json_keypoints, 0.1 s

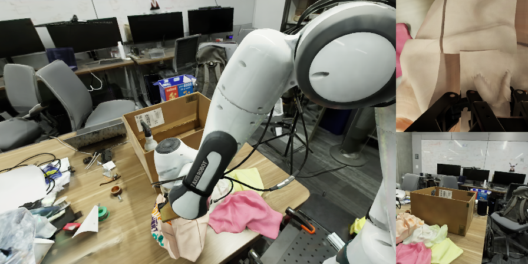R 478 230 91, 3 0 -100, 37 93 1, 27. Camera 98 399 754, 65 -48 -58, -63 -77 -6
{"arm": {"points": [474.6, 229.7, 210.9, 468.9, 208.3, 90.6, 486.5, 252.1, 91.2]}}

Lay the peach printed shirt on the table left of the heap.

{"arm": {"points": [479.3, 304.9, 213.3, 475.9, 295.7, 93.3, 483.4, 314.3, 93.3]}}
